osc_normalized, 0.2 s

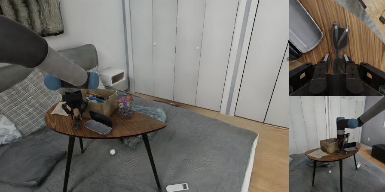R 693 98 46, -1 0 -100, -40 91 0, 27. Camera -159 -383 566, 91 12 -40, 13 -99 -1

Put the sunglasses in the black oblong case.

[0.000, 0.000, -0.011, 0.000, 0.000, 0.000, 0.37]
